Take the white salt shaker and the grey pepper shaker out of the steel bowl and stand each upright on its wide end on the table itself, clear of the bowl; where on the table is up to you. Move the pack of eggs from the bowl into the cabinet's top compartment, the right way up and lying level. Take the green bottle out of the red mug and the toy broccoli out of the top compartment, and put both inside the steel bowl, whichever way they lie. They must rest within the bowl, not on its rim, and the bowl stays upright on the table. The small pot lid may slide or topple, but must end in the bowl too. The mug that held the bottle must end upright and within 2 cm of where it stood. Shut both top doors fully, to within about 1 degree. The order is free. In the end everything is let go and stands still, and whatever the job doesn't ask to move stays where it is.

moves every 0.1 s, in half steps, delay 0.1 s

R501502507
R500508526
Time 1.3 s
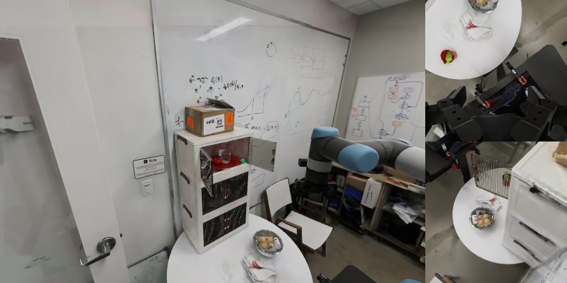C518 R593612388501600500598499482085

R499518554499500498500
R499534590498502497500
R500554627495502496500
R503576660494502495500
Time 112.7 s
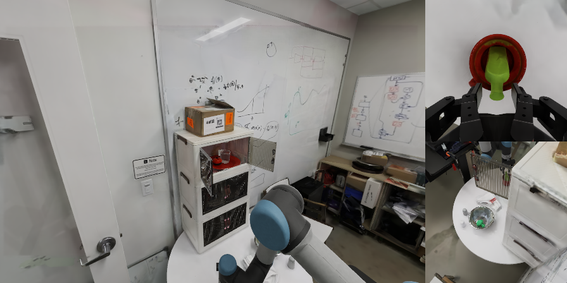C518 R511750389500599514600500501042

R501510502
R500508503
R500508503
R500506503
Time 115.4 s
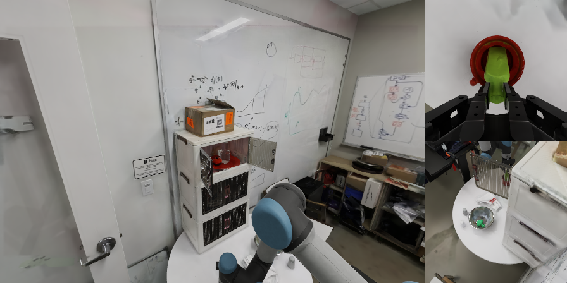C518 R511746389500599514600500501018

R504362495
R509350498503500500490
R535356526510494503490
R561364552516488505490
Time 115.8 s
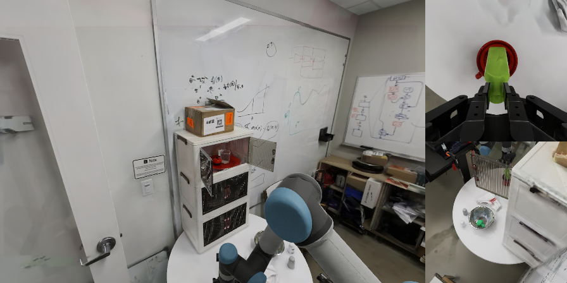C518 R511731388500599514600500501018

R558400549515488503490
R546434540512492503490
R530462525508494501490
R517480515
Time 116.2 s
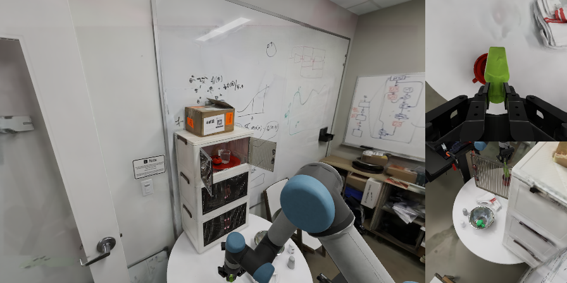C518 R517718393498598519600501506018

R507488509
R505494506
R502496506
hold
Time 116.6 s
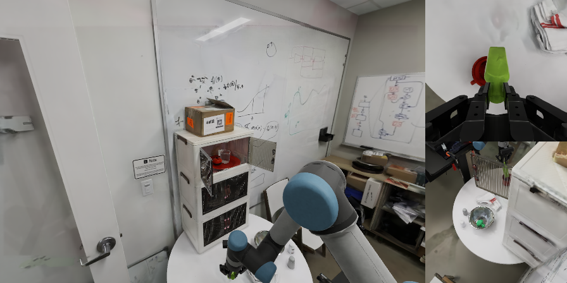C518 R519716394498598521600501507018

hold
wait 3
R502504506
R511512530500498503490
R527522568501496507490
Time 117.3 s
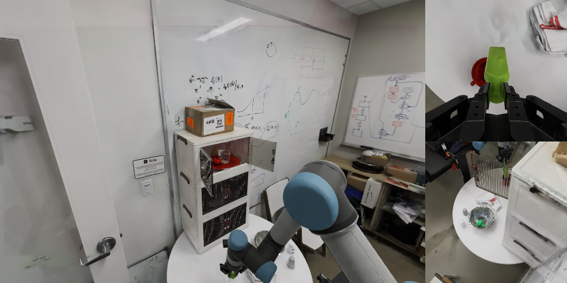C518 R519716395498598521600501507018

R550538610503490510490
R576550653507486515490
R608562687511482517490
R641568710516480518490
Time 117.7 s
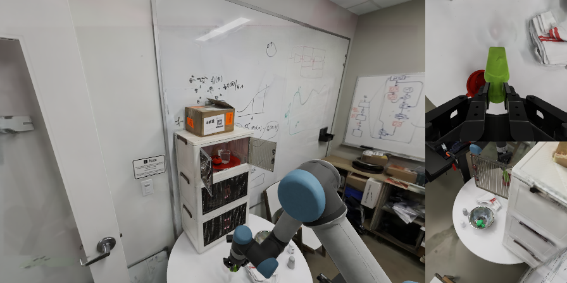C518 R524719407493597522599505510018

R619554666515484513490
R643556670520482512490
R668554671526480510490
R700556676532478508490
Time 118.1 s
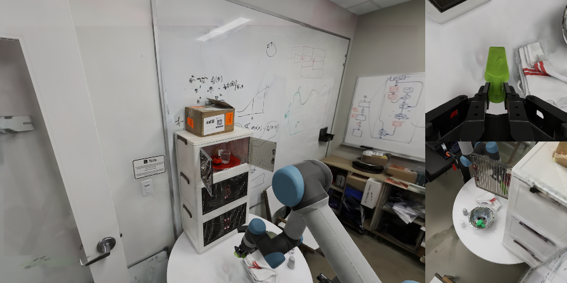C518 R539726430485595528598511518018

R665546637528482506490
R682544629531482501490
R690540613534482499490
R700538603536482495490
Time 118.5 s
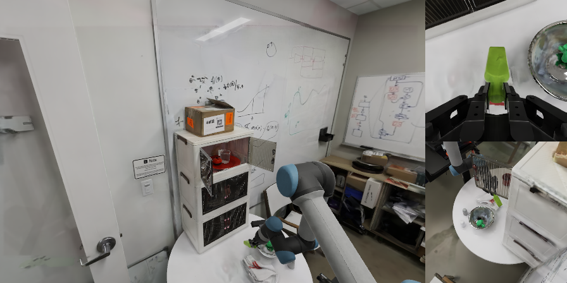C518 R561731449479590538596511527018

R697534590535484493490
R672528568531486491490
R632522546524490492490
R586516526515494493490
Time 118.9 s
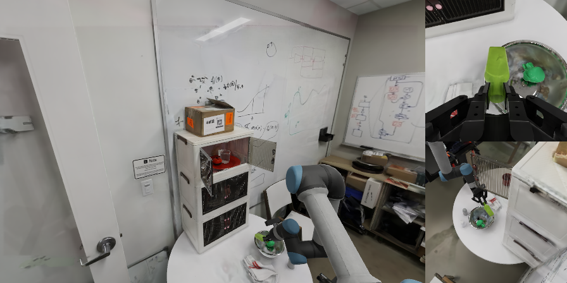C518 R584735461478584550594504535018

R550512512508496497490
R525510503
R512508499
R505508496
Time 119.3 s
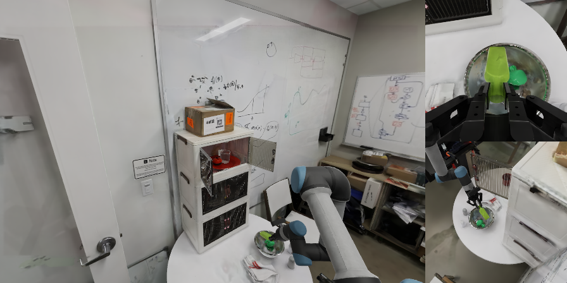C518 R592735463479582553593500537018

R502506496
R499506496
R499504496
R499504498
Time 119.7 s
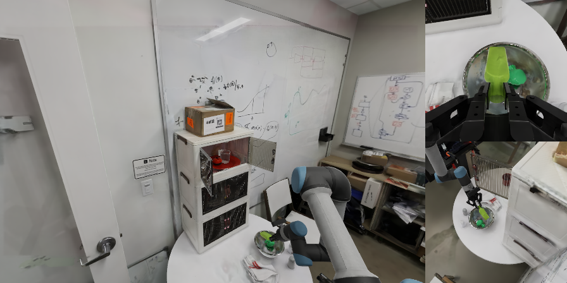C518 R592736463479582553593500537018

hold
hold
hold
hold
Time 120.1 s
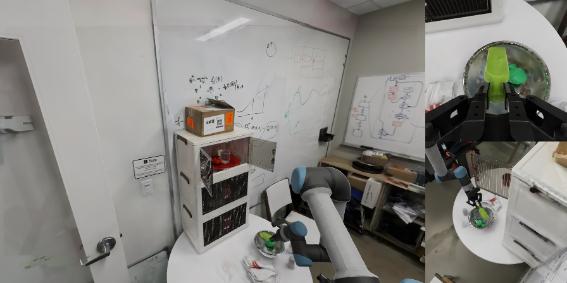C518 R592737463479582553593500537018

hold
R500510500
R500522500
R500534500
R500542500
R500544500
R498540501
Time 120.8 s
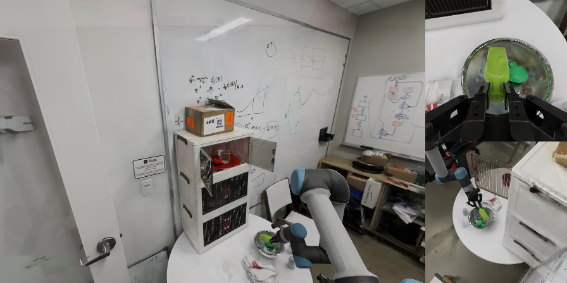C518 R592740463479582553593500537018

R500538503
R500536503
R500534503
R500532500
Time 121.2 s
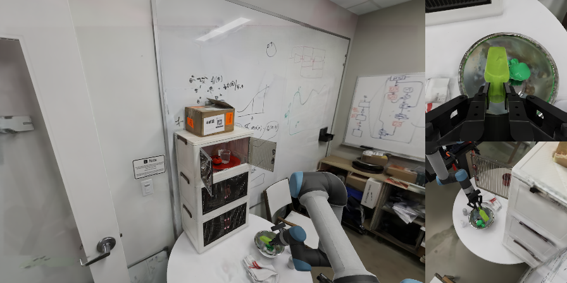C518 R592745463479582553593500537018

R500530500
R500528500
R498526501
R500522503
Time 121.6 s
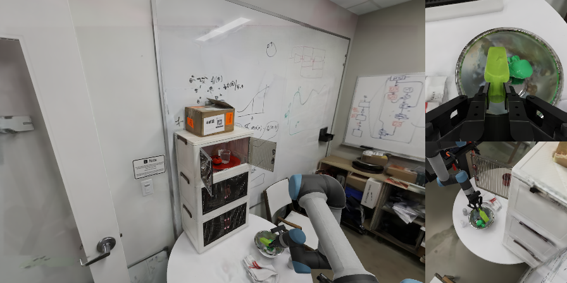C518 R592749463479582553593500537018

R500520503
R500518503
R500516500
R500514500
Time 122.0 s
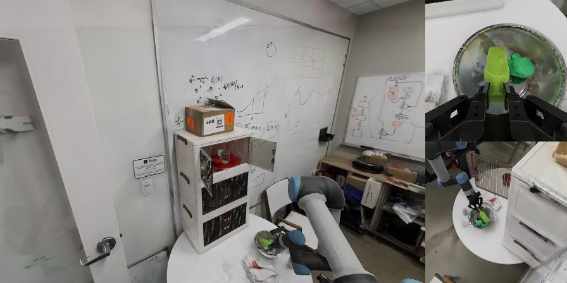C518 R592751463479582553593500537018

R500512500
R500512500
R500510503
R500510503
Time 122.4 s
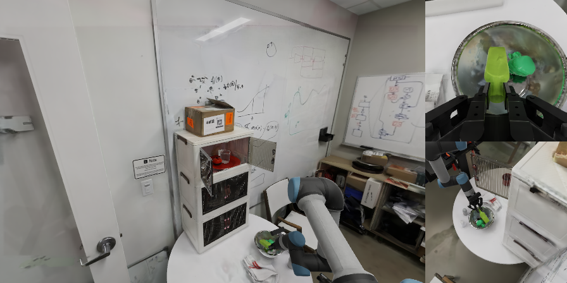C518 R592753463479582553593500537018

R500508503
R500508503
R500508500
R500506500
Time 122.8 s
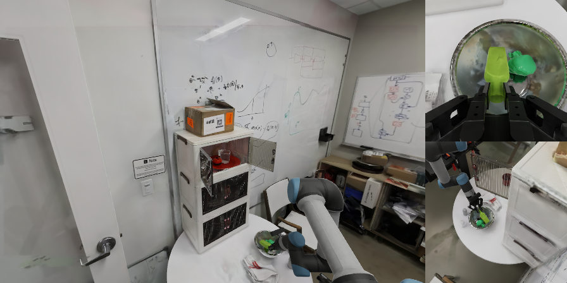C518 R592754463479582553593500537018

R500506500
R500506500
R500506503
R500506503
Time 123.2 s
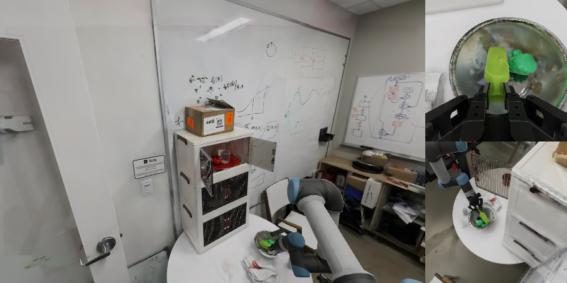C518 R592755463479582553593500537018

R500508503
R500508503
R500506500
hold
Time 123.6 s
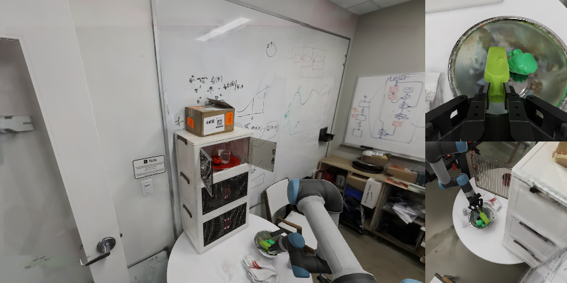C518 R592756463479582553593500537018

hold
hold
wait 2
R500500503500500500518
R500500503500500500518
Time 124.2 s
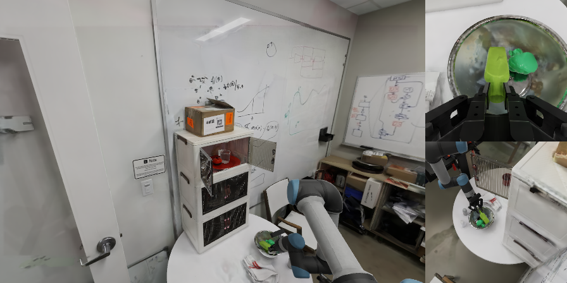C518 R592756463479582553593500537018

R498500501500500500518
R500500500500500500518
R499500498500500500515
hold
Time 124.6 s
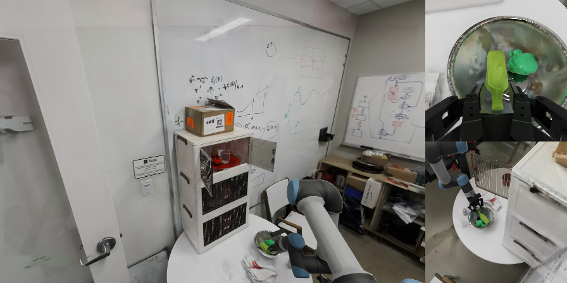C518 R592756463479582553593500537035

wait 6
R502470499
R502440499
R501410502
R501390502
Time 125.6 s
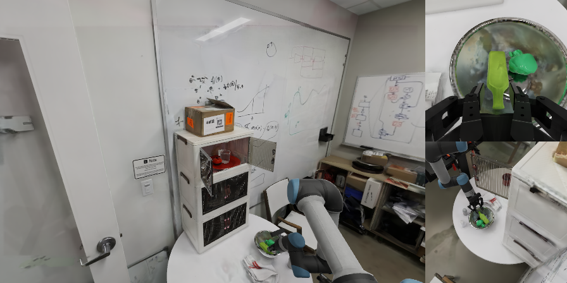C518 R592754462479582553593500537036

R501410504
R501434504
R501460504
R501476504
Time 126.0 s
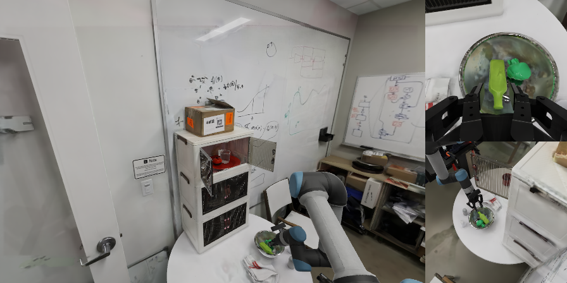C518 R592744462479582553593500537036

R501486504
R501490504
R501496504
R501500502
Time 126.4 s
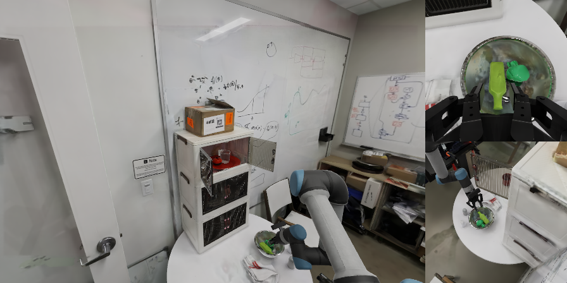C518 R592741463479582553593500537036

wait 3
R496458508
R492412516
R502370522
R511342524
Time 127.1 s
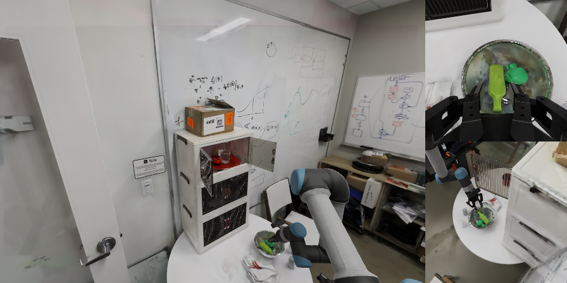C518 R592737464479582553593500537036

R534330521
R553328519
R548370513
R555370515
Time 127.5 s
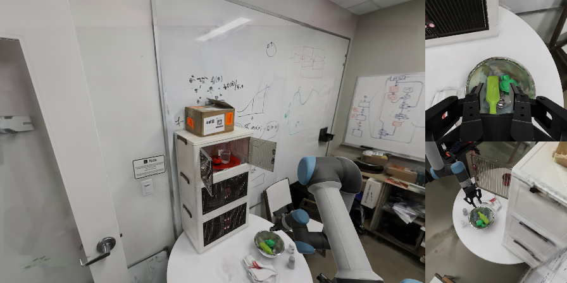C518 R595718467479582553593500537036

R559368520500496500500
R556352533501492502500
R552340543502488503500
R538334559504482502493
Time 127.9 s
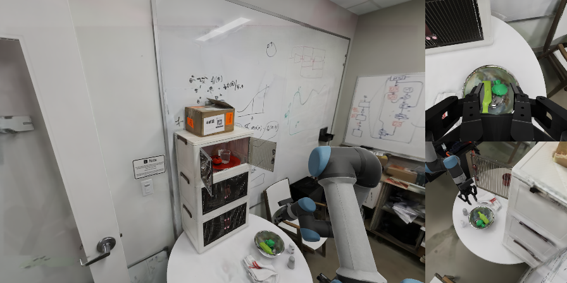C518 R602702470478582553592500538036

R525370549504484502493
R514368557505480504493
R508366565505478504490
R505352575506474505495
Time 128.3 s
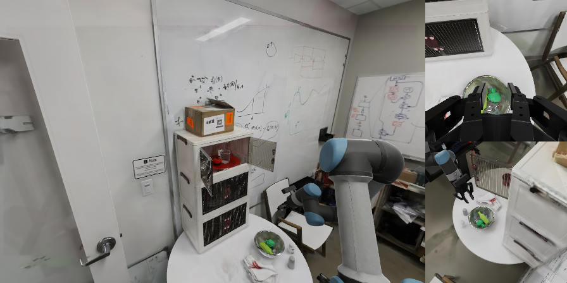C518 R605685476473581552589501545030

R502342584506472505493
R502374567505478504493
R501370570505478504495
R503366572505476504492
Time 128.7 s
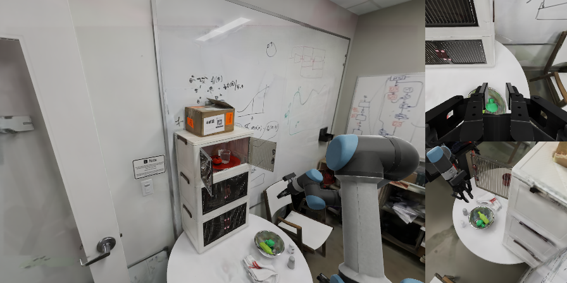C518 R606668485466579551584501554024

R501352580506474505495
R501340586506472505493
R502372567506478505493
R500370568506476505495
